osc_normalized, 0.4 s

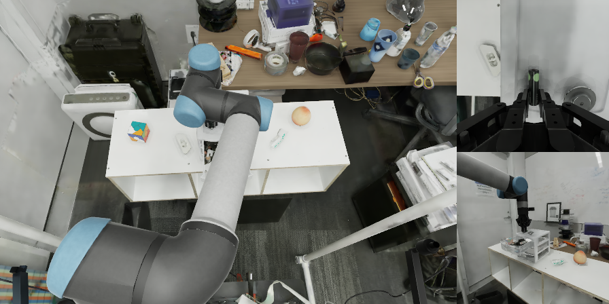R 672 -31 499, 0 0 -100, 9 -100 0, 13. Camera 158 -86 1303, 45 0 -89, -1 -100 0

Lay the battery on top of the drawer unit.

[-0.001, 0.000, 0.002, -0.004, 0.007, 0.001, 0.43]
